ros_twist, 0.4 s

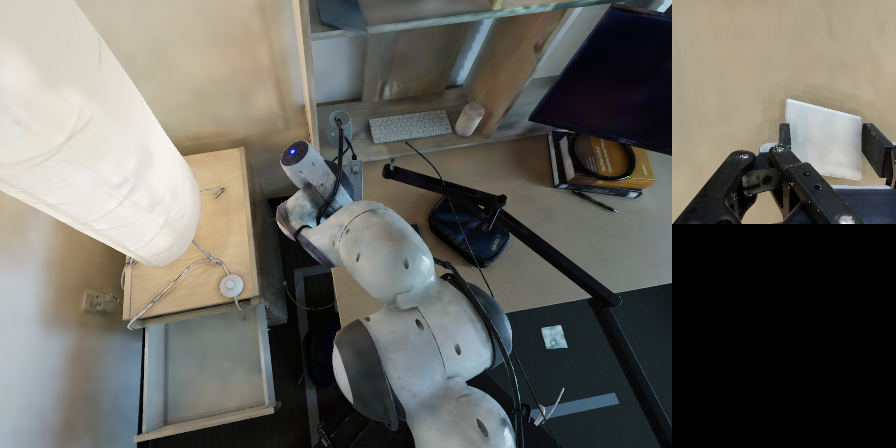R 580 -363 79, -25 -25 -94, -69 72 -1, 56. Camera 324 -60 981, 26 -27 -93, -71 -70 0

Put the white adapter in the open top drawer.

twist: {linear: {x: -0.065, y: 0.257, z: -0.002}, angular: {x: 0.01, y: 0.01, z: -0.03}}
gripper: {position: 0.015}
